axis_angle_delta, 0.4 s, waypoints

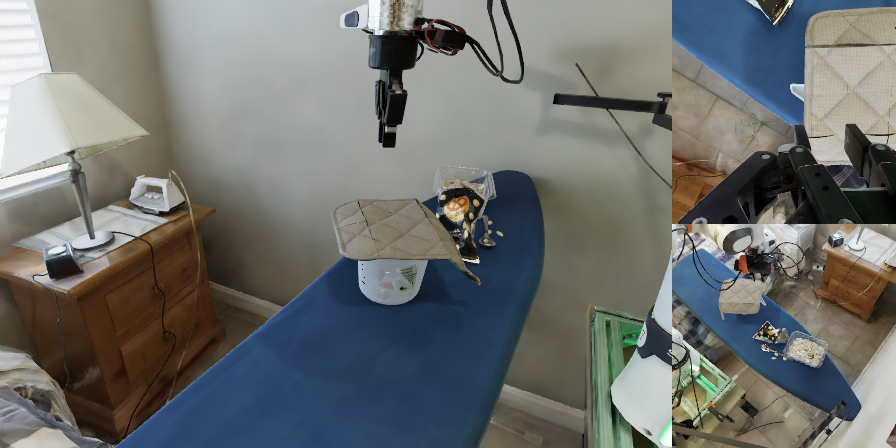R 467 -124 236, 1 4 -100, -53 85 3, 32. Camera 202 590 432, 41 -80 -43, -89 -45 -1

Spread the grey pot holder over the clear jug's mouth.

position: 0.3 -0.8 0.9; rotation: -0.93 0.37 0.05 2.2; gripper: 3.2
